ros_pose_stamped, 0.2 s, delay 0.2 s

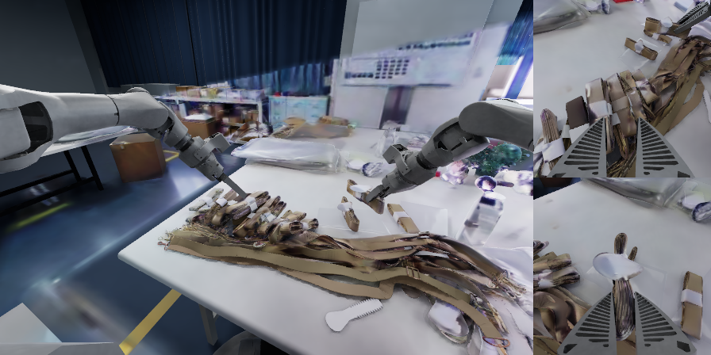R 413 -363 183, 53 16 -83, 30 -95 1, 31. L 416 119 216, 21 -56 -80, -86 -50 12, 50. Base. Camera -239 24 608, 89 0 -46, -1 -100 -1
right_pose: {position: {x: 0.4126, y: -0.3633, z: 0.1829}, orientation: {x: -0.946, y: -0.146, z: -0.286, w: 0.039}}
right_gripper: {position: 0.0315}
left_pose: {position: {x: 0.4162, y: 0.1186, z: 0.2159}, orientation: {x: 0.831, y: -0.457, z: 0.241, w: 0.207}}
left_gripper: {position: 0.0503}
base: {forward: 0.0000, left: 0.0000, turn_left: 0.000}

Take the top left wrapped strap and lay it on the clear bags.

right_pose: {position: {x: 0.4389, y: -0.4029, z: 0.1694}, orientation: {x: -0.958, y: -0.054, z: -0.282, w: 0.010}}
right_gripper: {position: 0.0205}
left_pose: {position: {x: 0.4334, y: 0.1284, z: 0.2086}, orientation: {x: 0.846, y: -0.420, z: 0.255, w: 0.208}}
left_gripper: {position: 0.0568}
base: {forward: -0.0003, left: -0.0002, turn_left: -0.001}
